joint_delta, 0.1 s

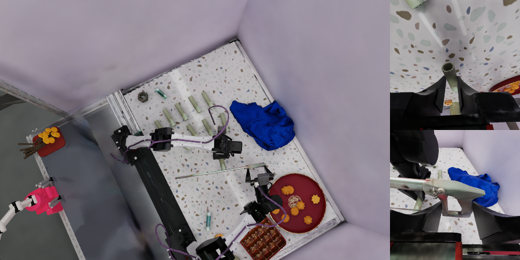R joints 3 108 72 16 -62 -27, 474 -141 189, 41 90 -16, 91 -38 16, 71. L joints -36 137 124 -72 0 -98, 377 -17 63, 8 -5 -100, 87 -47 10, 26. Camera 219 -13 1434, 9 13 -99, 84 -54 0

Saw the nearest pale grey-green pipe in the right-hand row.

R495515466591491526459 L487571587464497497474
